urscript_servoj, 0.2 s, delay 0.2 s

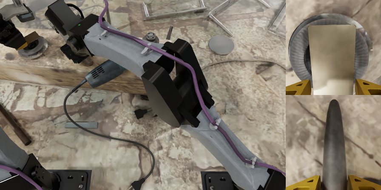R joints 50 154 140 -37 3 3, 425 241 164, 43 45 -78, 72 -70 0, 21. L joints 24 134 124 -77 10 71, 438 426 209, 12 -13 -98, -74 -67 0, 39. Camera 42 0 638, 41 2 -91, 1 -100 -2
servoj([0.8784, 2.6953, 2.4409, -0.6495, 0.0500, 0.0601]) # right
rq_move(196) # right
servoj([0.4165, 2.3385, 2.1579, -1.3383, 0.1690, 1.2440]) # left
rq_move(147) # left

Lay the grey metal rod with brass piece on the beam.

servoj([0.8787, 2.6864, 2.4052, -0.6113, 0.0514, 0.0593]) # right
rq_move(255) # right
servoj([0.4135, 2.3604, 2.1428, -1.2995, 0.1697, 1.2416]) # left
rq_move(255) # left
